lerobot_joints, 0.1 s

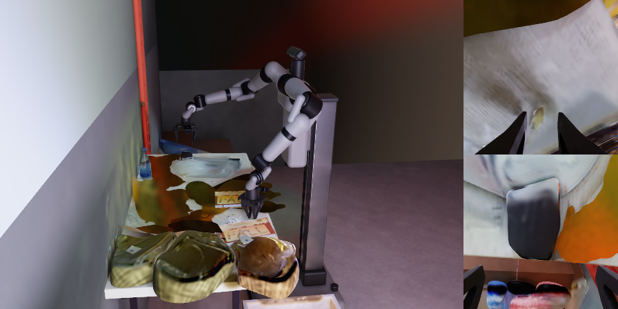R joints -37 51 -32 -80 -28 1 -77, 523 -358 124, 5 0 -100, 99 11 5, 89. L joints -34 86 -71 -106 -40 -14 -38, 245 377 18, -3 1 -100, -78 62 2, 24. Camera 480 1865 840, -9 -93 -34, -100 10 0
{"right_j1.pos": -36.7, "right_j2.pos": 51.2, "right_j3.pos": -31.7, "right_j4.pos": -79.9, "right_j5.pos": -28.0, "right_j6.pos": 0.7, "right_j7.pos": -76.6, "right_grip.pos": 99, "left_j1.pos": -33.6, "left_j2.pos": 86.5, "left_j3.pos": -71.0, "left_j4.pos": -105.7, "left_j5.pos": -40.2, "left_j6.pos": -14.2, "left_j7.pos": -38.1, "left_grip.pos": 27}

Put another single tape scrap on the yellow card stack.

{"right_j1.pos": -36.7, "right_j2.pos": 51.2, "right_j3.pos": -31.7, "right_j4.pos": -79.9, "right_j5.pos": -28.0, "right_j6.pos": 0.7, "right_j7.pos": -76.6, "right_grip.pos": 100, "left_j1.pos": -33.1, "left_j2.pos": 85.9, "left_j3.pos": -70.7, "left_j4.pos": -105.0, "left_j5.pos": -40.9, "left_j6.pos": -14.2, "left_j7.pos": -37.1, "left_grip.pos": 28}
